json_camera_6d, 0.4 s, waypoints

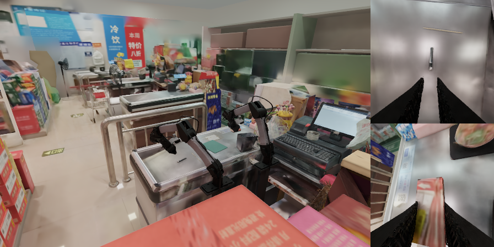R 461 55 1786, 39 49 78, 50 60 -62, 46. L -84 221 1490, 50 64 58, 54 30 -79, 27. Camera 836, 0 -93 -37
{"right": {"position": [0.461, 0.055, 1.786], "rotation": [0.775, -0.632, 0.005, 0.496, 0.604, -0.623], "gripper": 0.046}, "left": {"position": [-0.084, 0.221, 1.490], "rotation": [0.679, -0.708, 0.194, 0.537, 0.298, -0.789], "gripper": 0.027}}

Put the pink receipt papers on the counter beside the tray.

{"right": {"position": [0.455, 0.096, 1.816], "rotation": [0.709, -0.705, -0.001, 0.553, 0.556, -0.620], "gripper": 0.031}, "left": {"position": [-0.084, 0.220, 1.489], "rotation": [0.681, -0.709, 0.185, 0.528, 0.300, -0.795], "gripper": 0.029}}
